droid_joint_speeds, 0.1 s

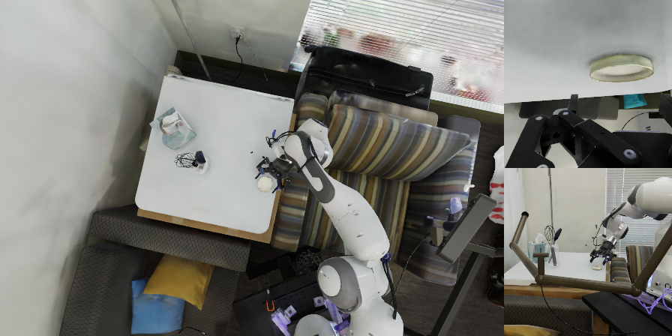R joints -36 83 31 -53 5 87 -138, 586 -37 37, -40 74 -55, -88 -47 0, 88. Camera 618 5 1056, 5 -2 -100, -36 -93 0

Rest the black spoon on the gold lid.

[-0.08, -0.22, 0.13, -0.02, 0.18, -0.07, 0.20, 0.00]
